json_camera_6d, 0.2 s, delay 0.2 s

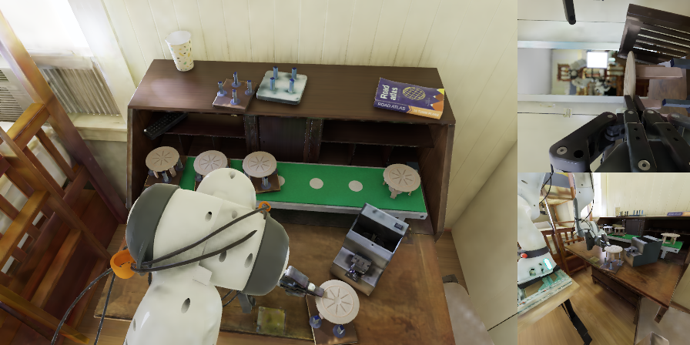R 146 293 835, 91 26 -31, 7 64 76, 5. Camera 947, -4 -63 -77
{"arm": {"position": [0.146, 0.293, 0.835], "rotation": [-0.400, 0.719, -0.568, 0.072, 0.642, 0.763], "gripper": 0.005}}

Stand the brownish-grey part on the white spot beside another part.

{"arm": {"position": [0.144, 0.290, 0.828], "rotation": [-0.400, 0.718, -0.570, 0.090, 0.649, 0.755], "gripper": 0.000}}
